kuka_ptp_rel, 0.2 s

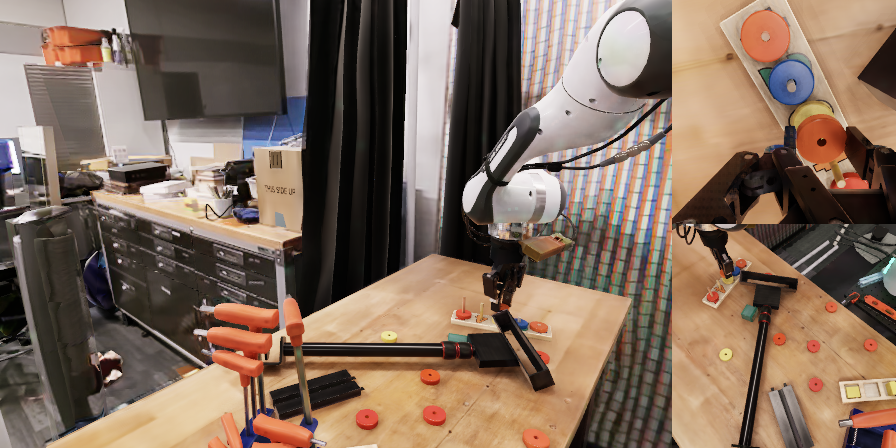R joints -25 25 -16 -114 12 138 -39, 469 -394 58, 0 0 -100, 15 99 0, 35. Camera 153 463 475, 68 -69 -25, -72 -70 -2

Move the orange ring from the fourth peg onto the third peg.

PTP_REL {A1 0.01, A2 0.22, A3 0.03, A4 -0.01, A5 0.11, A6 0.19, A7 -0.06}
GRIP(0.0)
